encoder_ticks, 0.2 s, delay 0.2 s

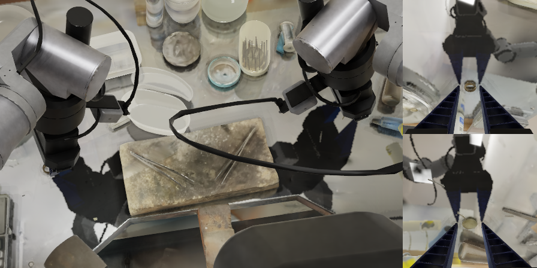R joints -91 -44 85 -58 -84 81 -152, 506 -265 13, 4 -21 -98, 99 16 0, 42. L joints -90 44 -85 -56 90 85 129, 473 254 14, -6 19 -98, -96 -28 0, 35. Camera 9 74 982, 44 -7 -89, -15 -99 0
1018,1550,3018,1391,1093,2967,318,42,1024,2549,1079,1412,3067,3018,3520,35

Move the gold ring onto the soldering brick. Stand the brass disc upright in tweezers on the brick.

1019,1560,3017,1406,1091,2969,311,0,1026,2549,1078,1411,3064,3016,3518,0
